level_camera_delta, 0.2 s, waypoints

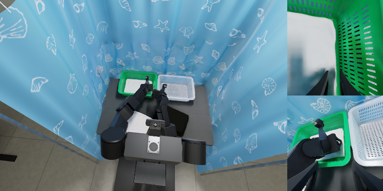R 124 1043 664, -20 56 81, 90 42 -7, 58. L 82 1201 803, 32 82 47, 95 -30 -12, 18. Camera 1257, 1 86 51, 100 -2 0

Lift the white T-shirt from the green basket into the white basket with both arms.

R500500500500500500499 L505508500500500500499
